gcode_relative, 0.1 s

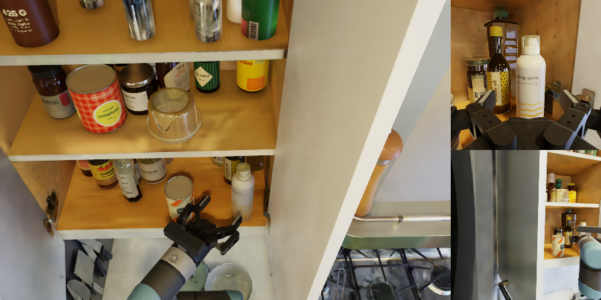R 505 -106 666, 69 -72 -1, -72 -69 0, 85. Camera -7 -17 1478, 64 -12 -75, -20 -98 -2

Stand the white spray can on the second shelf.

G91 G1 X0.0 Y0.0 Z0.0 A0.0 B0.0 C0.0 S84.9
